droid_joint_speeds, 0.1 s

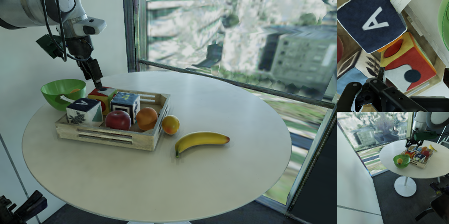R joints 7 14 10 -126 -13 150 45, 578 168 120, 19 -1 -98, 28 96 4, 84. Camera 166 -416 398, 72 48 -50, 57 -82 3

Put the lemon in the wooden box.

[0.46, 0.17, -0.04, 0.12, -0.68, 0.09, 0.73, 0.04]
